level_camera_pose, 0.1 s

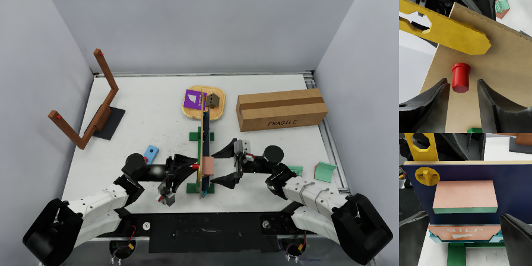R 36 777 320, -100 0 4, 4 2 100, 82. L -36 773 325, 100 1 -2, -2 91 -42, 35. Camera 959, -2 86 51, 100 2 0
R509694330400500504504502600082 L491693331600501498498591458035

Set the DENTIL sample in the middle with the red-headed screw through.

R519704328402519510514522596089 L487694330600502494496590456035
